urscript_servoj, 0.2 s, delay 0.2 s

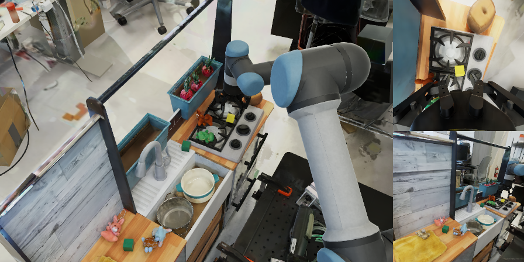R joints -221 -32 73 -130 -90 31, 657 -395 204, -1 0 -100, -95 -31 0, 54. Camera 214 539 1269, 35 -55 -76, -84 -54 0
servoj([-3.8585, -0.5599, 1.2722, -2.2766, -1.5705, 0.5440])
rq_move(93)

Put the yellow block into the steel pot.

servoj([-3.8608, -0.5035, 1.2628, -2.3322, -1.5698, 0.5155])
